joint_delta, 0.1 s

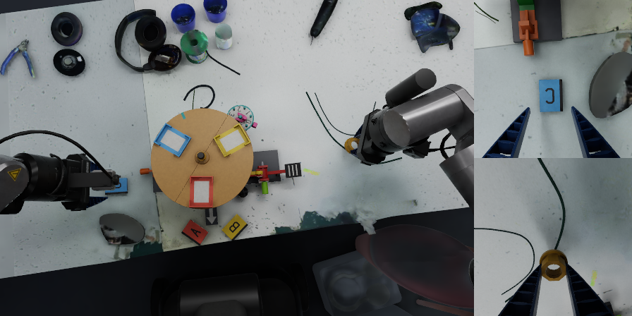R joints -34 -63 35 -80 -68 73 39, 378 -364 64, 4 5 -100, -93 37 -2, 32. L joints -51 68 -72 -86 -81 -50 -16, 346 263 52, -1 -33 -94, -100 5 -1, 57. Camera 241 -57 859, 17 -2 -99, -11 -99 0

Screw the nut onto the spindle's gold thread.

R470509506488494510405488 L500500500500500500500499
